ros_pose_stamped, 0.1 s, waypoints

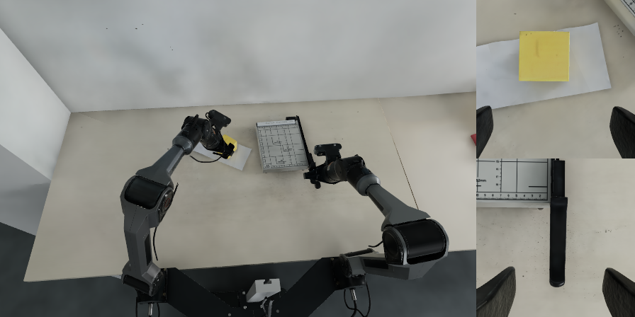R 294 -271 118, 34 1 -94, 2 -100 0, 68. L 429 83 132, 28 -21 -94, -63 -78 -1, 94. Camera -101 47 988, 48 -3 -87, -7 -100 0
right_pose: {position: {x: 0.2939, y: -0.2708, z: 0.1181}, orientation: {x: -0.985, y: -0.010, z: -0.175, w: 0.004}}
right_gripper: {position: 0.0684}
left_pose: {position: {x: 0.4294, y: 0.0834, z: 0.1316}, orientation: {x: 0.928, y: -0.327, z: 0.170, w: 0.053}}
left_gripper: {position: 0.0941}

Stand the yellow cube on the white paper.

right_pose: {position: {x: 0.2890, y: -0.2708, z: 0.1302}, orientation: {x: -0.983, y: -0.009, z: -0.181, w: 0.004}}
right_gripper: {position: 0.0703}
left_pose: {position: {x: 0.4294, y: 0.0834, z: 0.1315}, orientation: {x: 0.928, y: -0.328, z: 0.170, w: 0.052}}
left_gripper: {position: 0.0947}
